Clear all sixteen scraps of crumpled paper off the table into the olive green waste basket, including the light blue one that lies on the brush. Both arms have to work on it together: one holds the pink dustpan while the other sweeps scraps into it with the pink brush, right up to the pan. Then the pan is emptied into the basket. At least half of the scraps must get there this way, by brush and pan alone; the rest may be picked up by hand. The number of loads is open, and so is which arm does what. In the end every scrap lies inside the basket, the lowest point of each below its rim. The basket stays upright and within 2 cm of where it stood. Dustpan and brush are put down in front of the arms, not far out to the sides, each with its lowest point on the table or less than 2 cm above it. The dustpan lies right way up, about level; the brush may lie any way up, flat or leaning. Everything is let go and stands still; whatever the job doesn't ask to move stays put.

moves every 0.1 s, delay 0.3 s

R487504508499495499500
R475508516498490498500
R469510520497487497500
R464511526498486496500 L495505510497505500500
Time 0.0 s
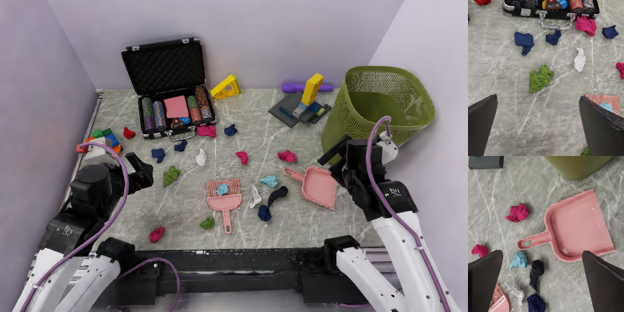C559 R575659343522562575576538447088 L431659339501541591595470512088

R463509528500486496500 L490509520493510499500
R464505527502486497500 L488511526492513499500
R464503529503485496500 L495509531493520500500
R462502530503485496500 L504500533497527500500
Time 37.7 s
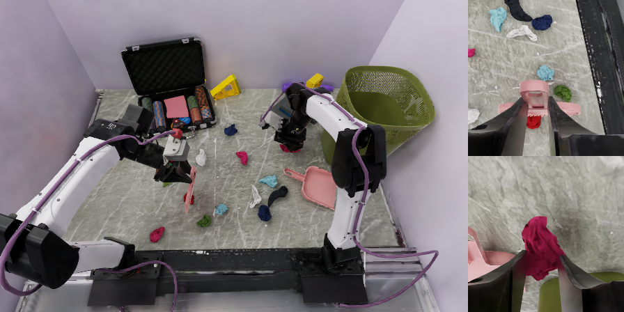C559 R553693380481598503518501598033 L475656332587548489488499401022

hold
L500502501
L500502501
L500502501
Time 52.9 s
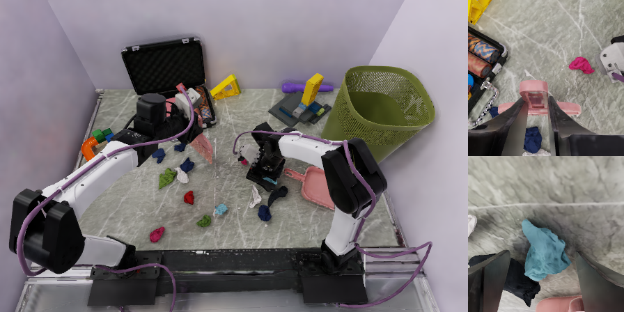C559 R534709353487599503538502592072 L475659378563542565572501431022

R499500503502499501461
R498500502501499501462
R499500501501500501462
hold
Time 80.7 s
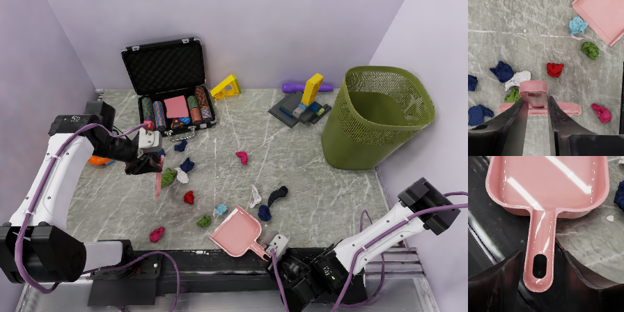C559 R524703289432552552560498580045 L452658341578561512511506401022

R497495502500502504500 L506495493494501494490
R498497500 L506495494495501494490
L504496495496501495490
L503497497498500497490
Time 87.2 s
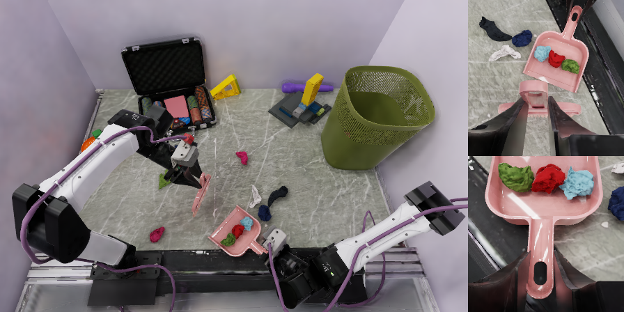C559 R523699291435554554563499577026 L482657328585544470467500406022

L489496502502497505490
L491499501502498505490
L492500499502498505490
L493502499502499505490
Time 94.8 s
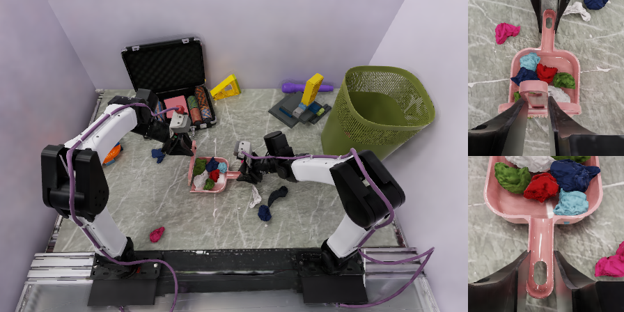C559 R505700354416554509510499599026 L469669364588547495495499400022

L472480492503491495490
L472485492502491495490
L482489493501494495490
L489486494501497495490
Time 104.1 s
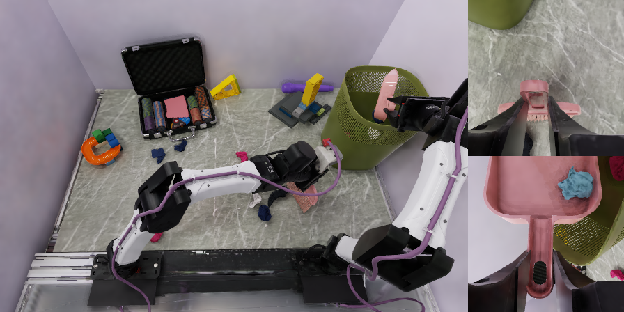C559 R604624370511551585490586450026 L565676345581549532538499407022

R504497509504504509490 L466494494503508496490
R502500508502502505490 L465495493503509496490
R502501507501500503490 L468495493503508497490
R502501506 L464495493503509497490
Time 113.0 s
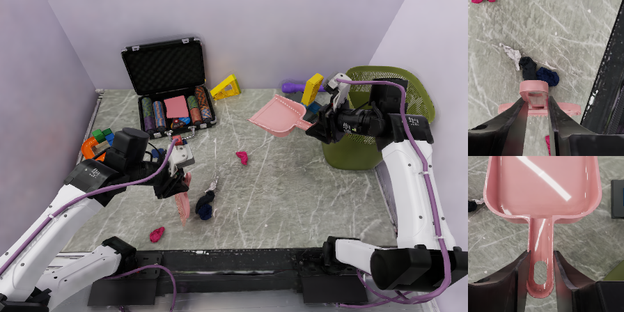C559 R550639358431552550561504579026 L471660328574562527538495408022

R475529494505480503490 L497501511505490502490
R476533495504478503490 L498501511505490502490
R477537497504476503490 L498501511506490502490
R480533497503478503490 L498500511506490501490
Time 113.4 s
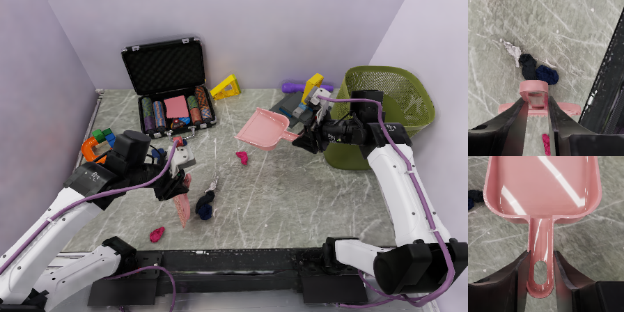C559 R542649356424551539547503588026 L471660328572563529541495409022

R481537496502476503490 L497500511506490501490
R482537495503475504490 L497499511506489501490
R485530494502478505490 L498499512506490501490
R486535492500476505490 L498499511506490501490
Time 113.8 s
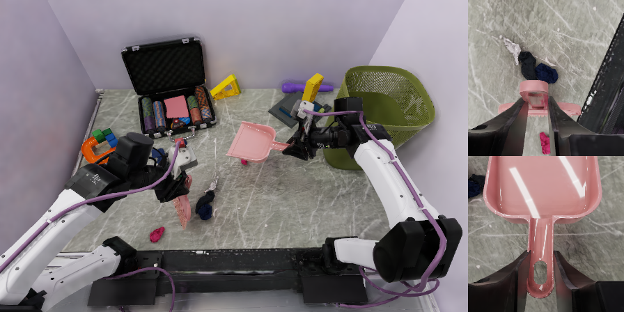C559 R538658356418552526531502595026 L471661327570564531544495410022

R486537489499474505490 L498500512506490501490
R488528489499479505490 L498499512506491501490
R487528491499477505490 L498499512506490501490
R487524493501475506490 L498499512506490501490
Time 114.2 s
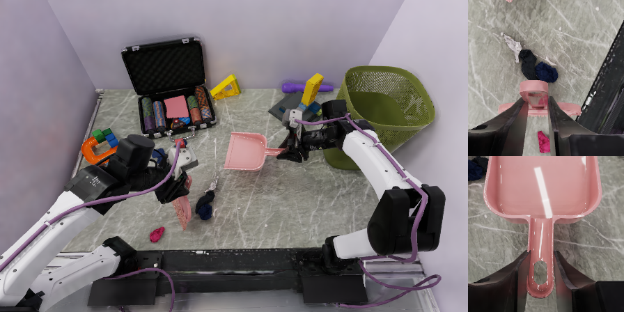C559 R535669358415552511512499599026 L470661327568565533547495412022

R485526495501472507490 L498499511506489501490
R486531493498473507490 L497498511506490500490
R490520487497480506490 L497498512506490500490
R492508486497487506490 L497498512506490500490
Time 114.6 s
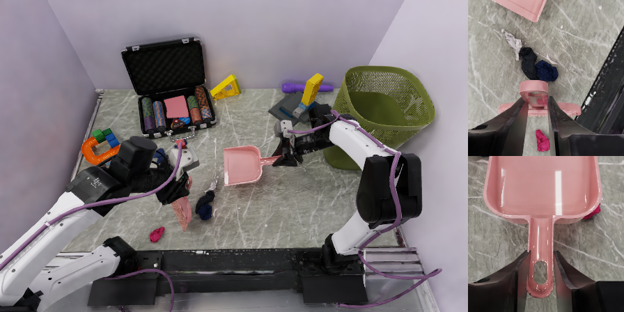C559 R533681359415553492490498599026 L470662326567566534549495413022

R494501488498492506490 L498499512506490501490
R496501490497496504490 L498499511506490501490
R497506492495498503490 L498499511506490501490
R499509492494499501490 L497498511505490500490
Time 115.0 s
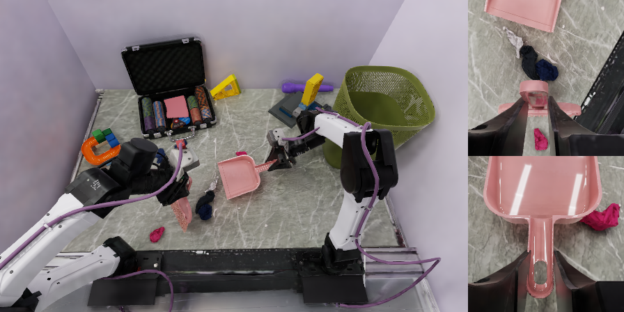C559 R530691359418552476469496595026 L470662326565567537553496415022

R500511492495500499490 L498498511505491500490
R500510492495500499490 L498497511505492500490
R501511491495500497490 L498497510505493500490
R502512489494501496490 L498497510505493500490
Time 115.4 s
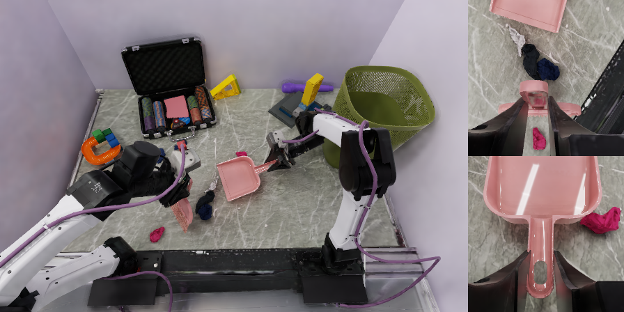C559 R530692359418552475467494594026 L470663326562568539556497417022

R503514487493501496490 L498497510505493500490
R504513487492501496490 L499497509505494500490
R504511488492501496490 L499499506503495500490
R504511488492501496490 L500500504502496500490
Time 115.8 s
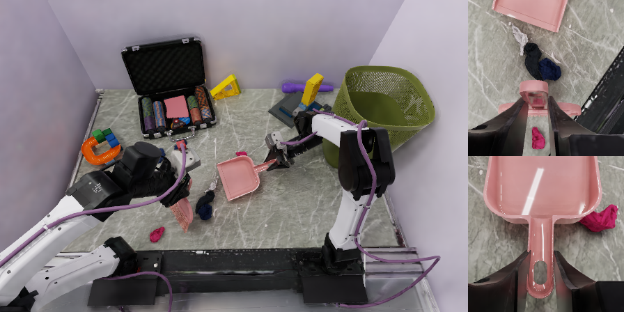C559 R530694360419554476466491594026 L470663327560568542559498419022

R503509487492501497490
R502508486492501498490
R501507485491501499490
R501506485491501499490
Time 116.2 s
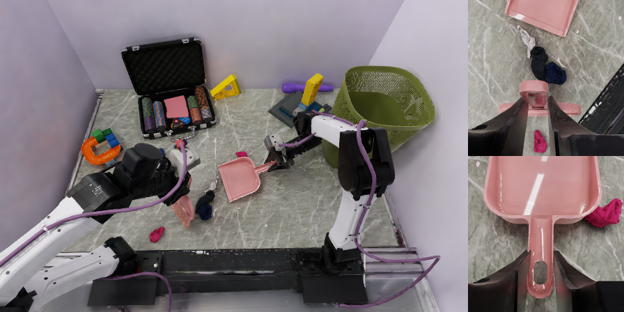C559 R531696361421557477466491594026 L470662328558566547563500422022

R501505485491501499490
R502505485491501499490
R502504486492501500490
R501503489493501500490
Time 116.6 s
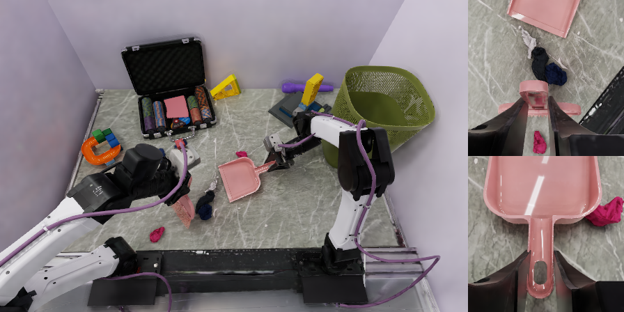C559 R531697361422558477466491594026 L470662329558566548564500423022

R501501492494501500490
R500500495496501500490
R500499498
hold
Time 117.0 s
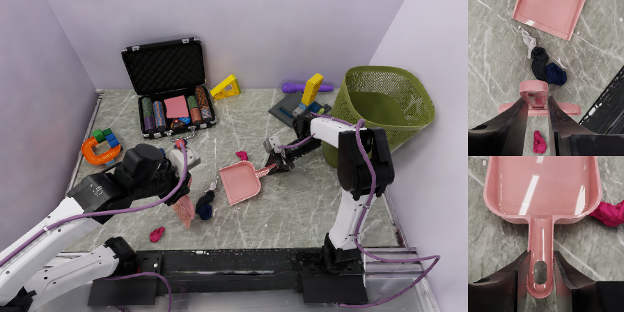C559 R531698358422557474467497594026 L470662328558566548563500423022

hold
hold
hold
hold
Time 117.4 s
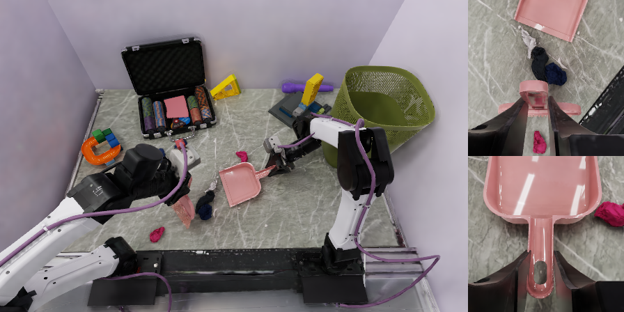C559 R531698357422557473467499594026 L470662328558566548563500423022

R500501501 L499501499500499500490
R500502501501500499490 L499502499
R500503501 L500505499500497500490
R501504501 L501508500500495500490
R501504502 L503518503501495499490
R501505502502500498490 L505526506502495497490
R501505502502500498490 L506531510503496496490
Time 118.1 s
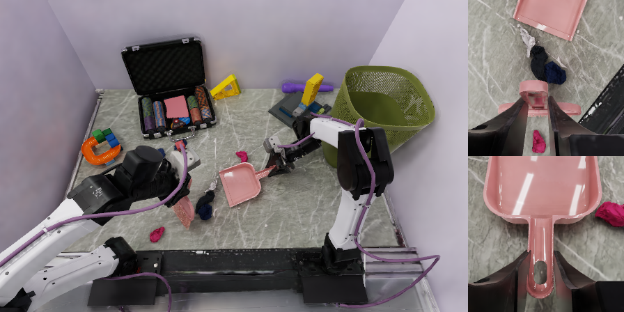C559 R531698357422557473467500595026 L470664327557566548564500423022

R501505502502500497490 L508529512505497494490
R502505502503499497490 L520512522511498488490
R502505502503499497490 L530498530516499482490
R502505502503499497490 L539486538517499481490
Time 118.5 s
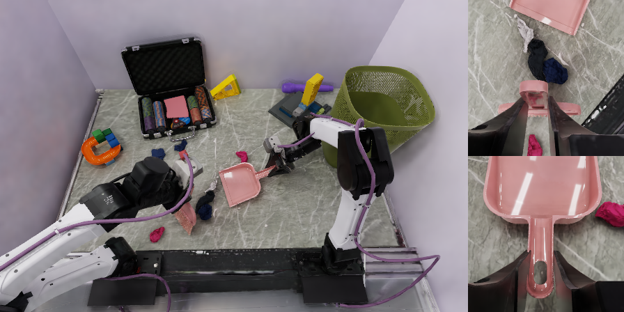C559 R531698357422556473468500595026 L470674327556567548566500425022

R502504502503499497490 L543484541515499483490
R502503502502499497490 L538484536511499487490
R503502501 L538486534508502491490
R503501500 L537486533506505493490
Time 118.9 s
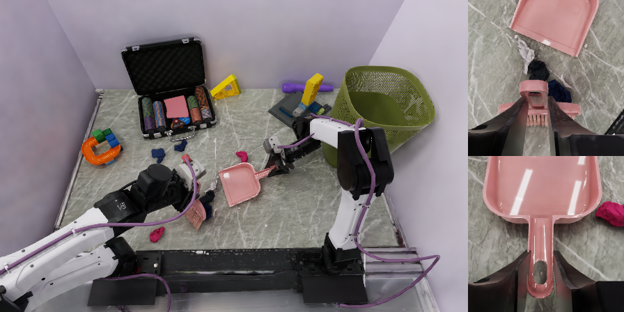C559 R531699357422557474468499595026 L477677335563553556566501425022

R502500500 L531484527505506494490
R502500500 L532483525504513494490
L530482519504519495490
L534483519504524496490
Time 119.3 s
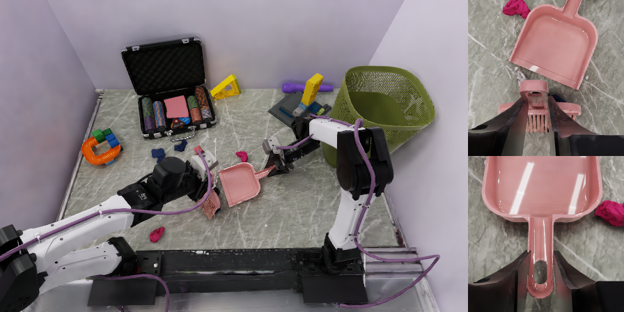C559 R531700358423558474467498594026 L485679342565550557565500424022

L537485517504527497490
R500498499 L544484514504528496490
R499497499 L550481514504527496490
R499497499 L543482511504522496490
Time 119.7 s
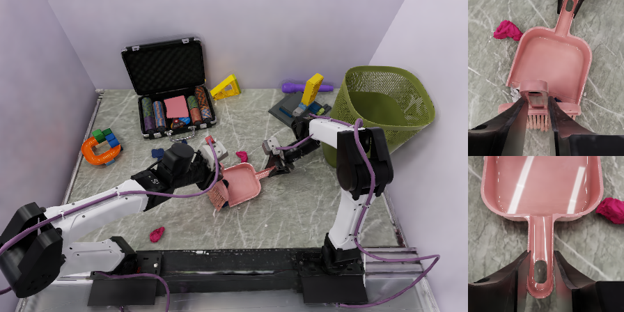C559 R532700358424560474467499594026 L494678348574549546553499415022

R499497499 L519475502503516497490
R499497499 L494470493502510498490
R499497499 L479462487501507498490
R499497499 L481463489502505498490
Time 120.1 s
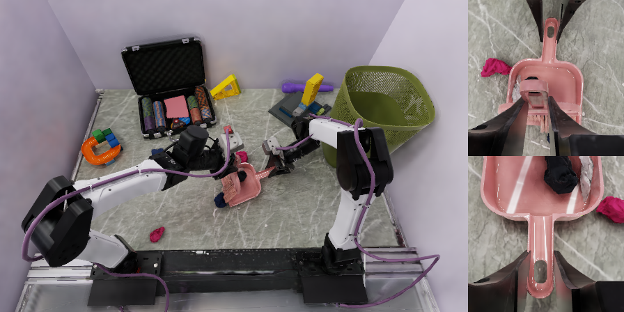C559 R532700358424560474467499594026 L506674353583546532537500407022

R499497500 L475464488502504497490
R499497500 L471473484501505499490
R499498501 L467482481499504500490
R499498502 L461488477499504500490
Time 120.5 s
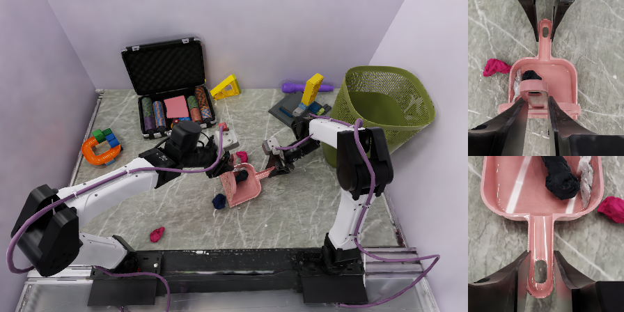C559 R532700357424560474467500594026 L501666350584545530534501406022

R499498503 L462495473498505501490
R499498502 L463502472497505501490
R499498502 L474504478497505501490
R499498502 L481500480496506501490
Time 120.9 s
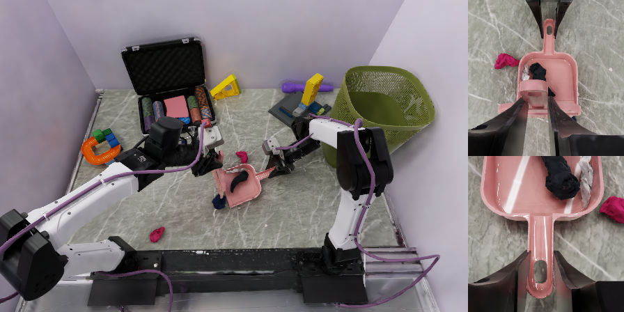C559 R532700357424560473467501594026 L491660347584543532535502406022

R499498503 L487495483496506501490
R499498502 L488491485497505501490
R499498502 L489486487498505500490
R499498502 L491481489500505499490
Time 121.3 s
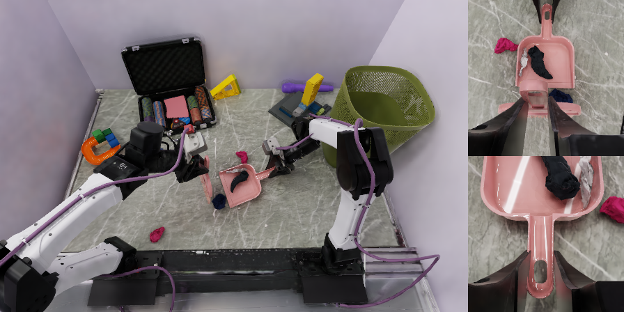C559 R532700357424560473467501594026 L483660343584544531534502406022

R499498502 L493481491500504499490
R499498502 L494483490500504499490
R499498502 L495485490500504499490
R499498502 L494484491500504498490
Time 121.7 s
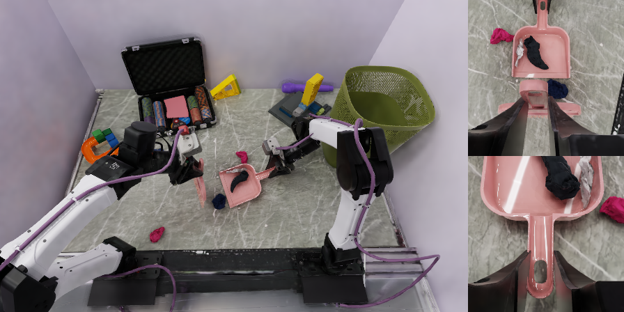C559 R532700357424560473467501594026 L479659340583546530534500406022

R499498502 L495484493500504498490
R499498502 L497486494500504498490
R499499502 L500488494500504498490
R498499502 L501490494500504498490
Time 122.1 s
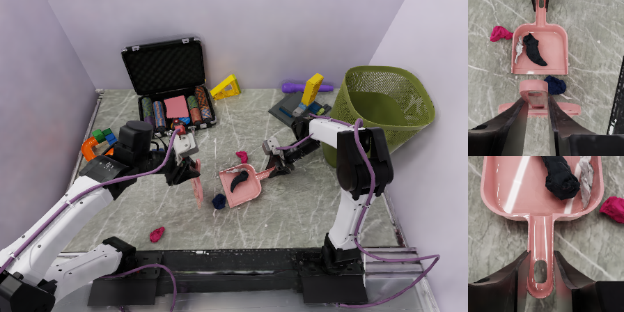C559 R532700357424560473467500594026 L477657339583547530533500406022

R499499501 L501490495500504498490
L501489495501504498490
L501490496501503498490
L500494498
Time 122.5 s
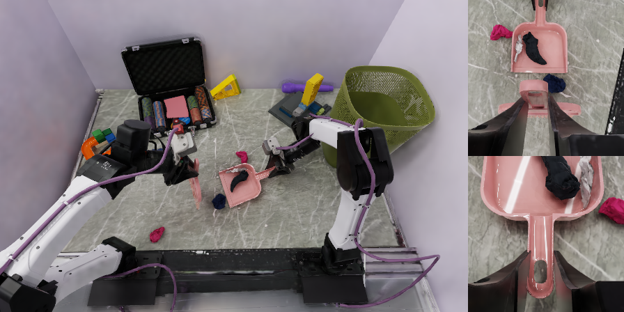C559 R532700357424559473467500594026 L477657338583548529533500406022

L500498498
hold
hold
hold
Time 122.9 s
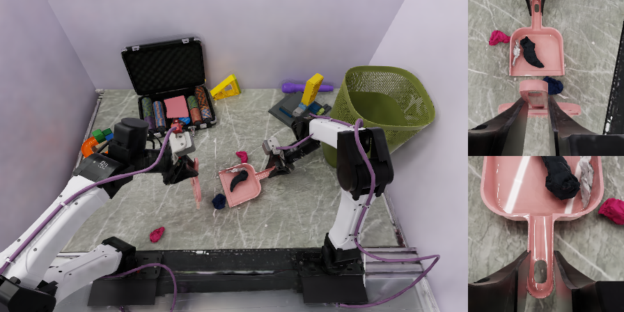C559 R531700357424559473467500594026 L477654337585546527530500405022

hold
R502497497502501500490 L500506503501500498490
R504494493503502499490 L501512505501501497490
R506494488504502498490 L501516506501502496490
R507498482502503497490 L502520506501502497490
R507507484499503496490 L505521506501502497490
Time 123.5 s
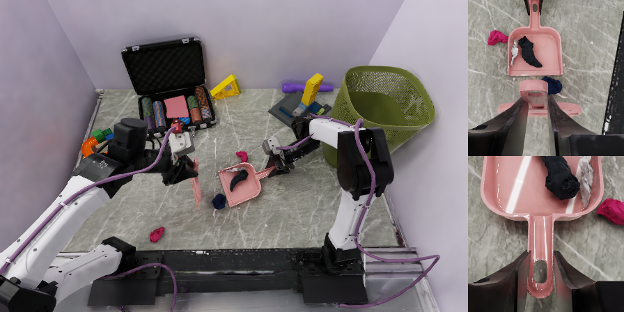C559 R531699357424559475467498594026 L477654337585545527530500405022

R507513488497502495490 L507523506501502497490
R506517492496502494490 L510531506
R507518492496501494490 L512537507
R507518492495501493490 L515541507
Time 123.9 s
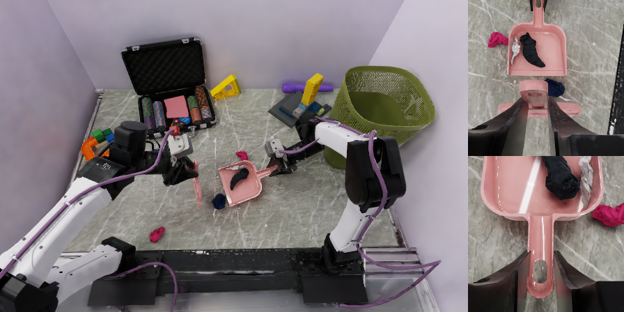C559 R532694355423560480468490594026 L477658339587542526529501404022

R508518492495501493490 L517541507
R508517491495501493490 L521533509
R508517492495501493490 L524525512
R508517491495501493490 L528515515502496500490
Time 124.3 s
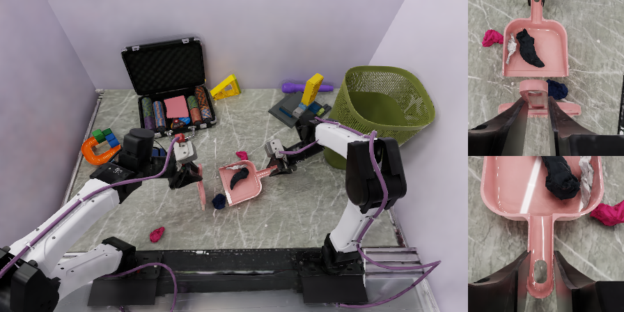C559 R532695356423560481469489594026 L479667339588541524527500404022

R507517491495501494490 L530510516501496500490
R506515492496501495490 L531507516501495500490
R504511494497501496490 L531503518501494500490
R502507497498500498490 L533497520502494499490
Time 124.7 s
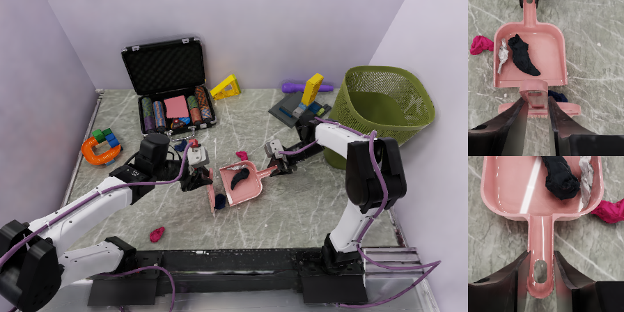C559 R533696355424562481469491595026 L488673341589541521523500403022

R500504499 L534494521502494499490
R500503499 L539493523502494499490
R500503499 L543493523502494499490
R500502499 L538493520502494498490
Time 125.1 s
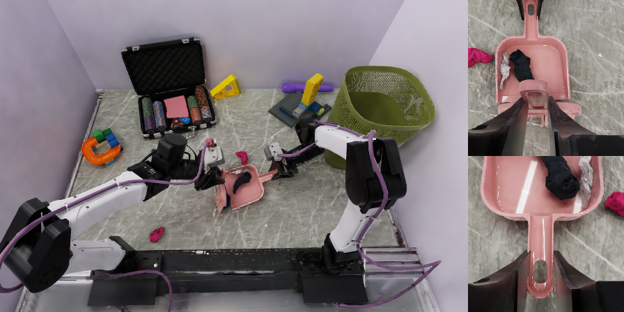C559 R534698354426564480470494595026 L496675343588542520523499403022

L514484513502494498490
L490477506502493499490
L475469501501494500490
L477470500501495499490
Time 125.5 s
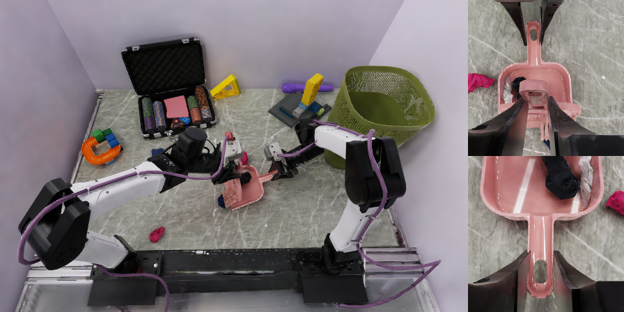C559 R534699354426564480470495595026 L508673346589542520523499403022

L471474497501496499490
L466486491
L462496487498499502490
L457500484498500502490
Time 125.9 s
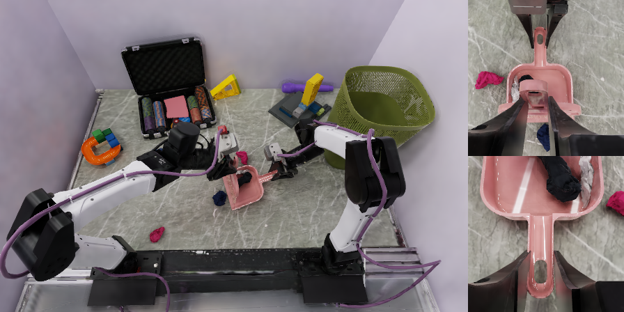C559 R534699353426564480470495595026 L503664347588540525527501404022

L458507481497501503490
L460513481496502504490
L472516484496502504490
L479511485496503503490
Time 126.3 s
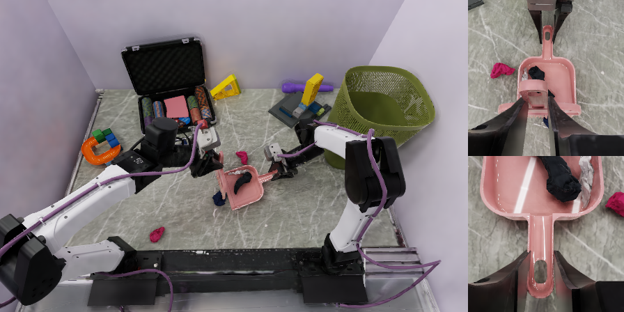C559 R534699354426564480469495595026 L492657346588537528529503404022

L484507486496503503490
L484503488496502502490
L486499490497501502490
L489495492
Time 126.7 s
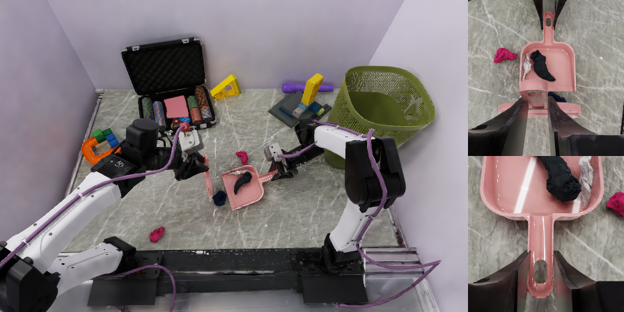C559 R534699353426564480469495595026 L483657343588539528529503404022

L492493493
L493494495
L493496495
L493496495
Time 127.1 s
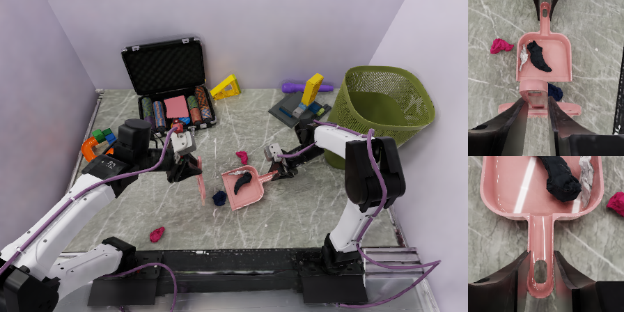C559 R534699353426564479469495595026 L479656340587541526529501404022

L493496496
L496497496
L498499497
L500501497
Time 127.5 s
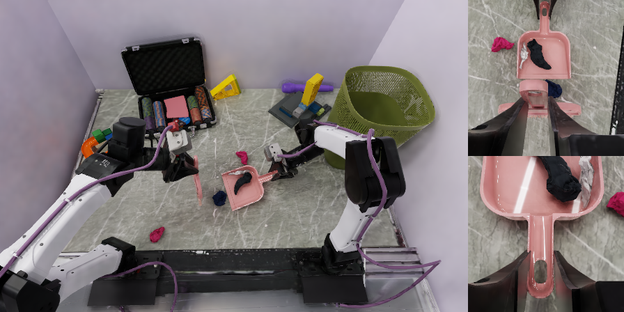C559 R534699353426564479469495595026 L477654340587541526528501404022

L500501498
hold
hold
hold
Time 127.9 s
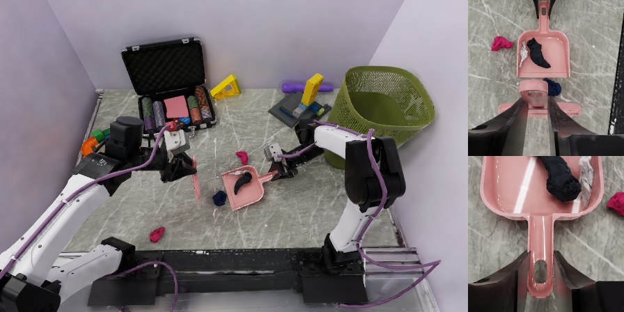C559 R534699353426564479469495595026 L476654339587541526528500404022

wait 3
R502491502500500501490 L501502502500504500490
R505482502499500503490 L502503505500508500490
R507478494499503503490 L504505508500511500490
R506476487500505505490 L505508510499512500490
R506478478501507506490 L505511507498513500490
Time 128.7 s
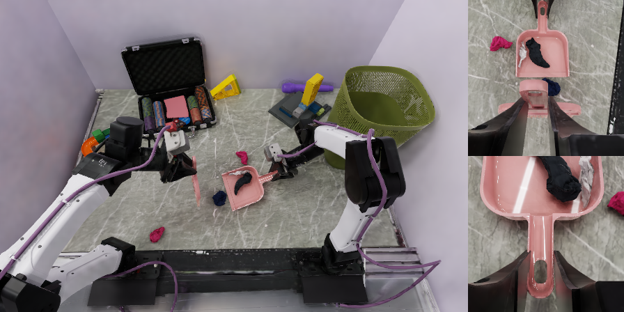C559 R534699353426564479469496595026 L476653339588541524526501404022

R505479471501508506490 L504510505499514500490
R505482472500509506490 L504508505499514500490
R504486476500510507490 L504509504499514500490
R504490478501510507490 L504510503498514500490
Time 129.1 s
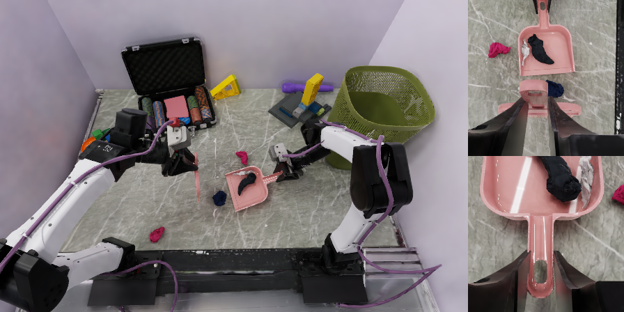C559 R538694348426564482473497596026 L477654343590541514515501401022

R504493479501510508490 L503510502497513500490
R503493479502510508490 L503510501497512500490
R503493480502509508490 L503510500497512499490
R503493480502509508490 L502509498496511499490
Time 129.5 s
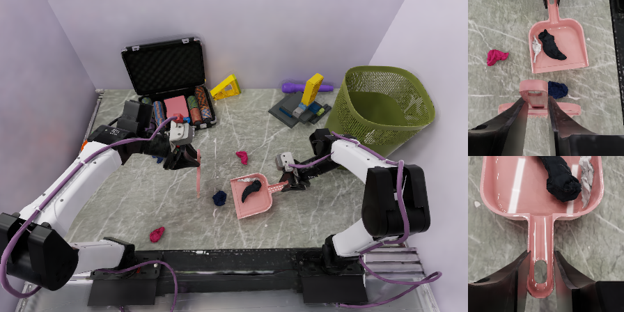C559 R542693339425565487482498598026 L479655346591541504503503400022

R502493480502509508490 L502509498496511499490
R502494479502509509490 L502509498495510500490
R502495478501509509490 L502509497495509500490
R499500486501507508490 L501509496495508499490
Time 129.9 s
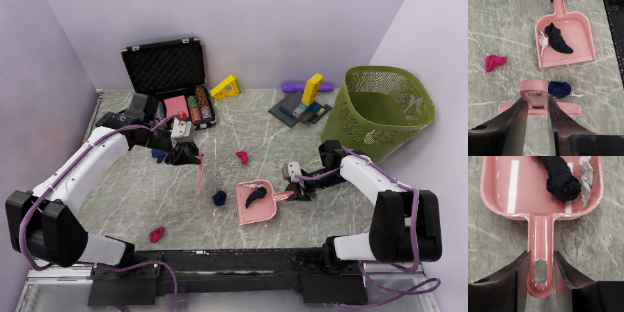C559 R545694332424565494489497599026 L480656347591542496494504400022

R495505491500504507490 L501509495494508499490
R493508496499501505490 L502509495494507499490
R493509500501501504490 L502509496494507499490
R494507503502500503490 L504516493494507499490
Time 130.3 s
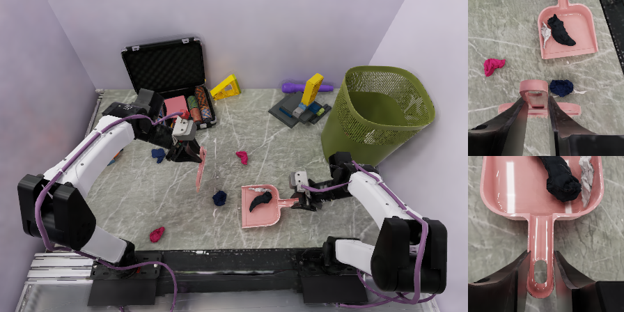C559 R548694327423564501498495600026 L480657349590543489486505401022

R495507502502500502490 L505521492494508499490
R495505502502500501490 L508530488494508499490
R496505501 L509536486493507499490
R496504501501500500490 L512540482493507500490
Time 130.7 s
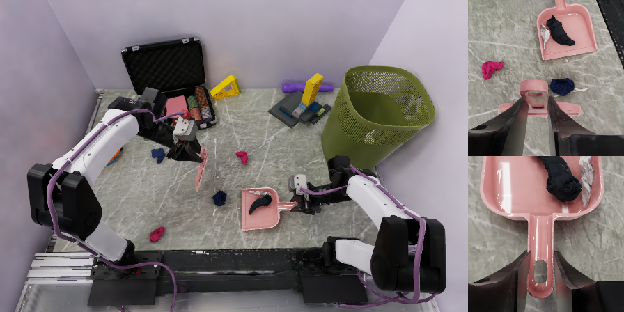C559 R548698326423564501499497600026 L481660350589543483479506402022

R497503501 L514543480493507500490
R497503501 L522534476494505499490
R498503501 L529525470495504499490
R498503500 L526515473495502499490
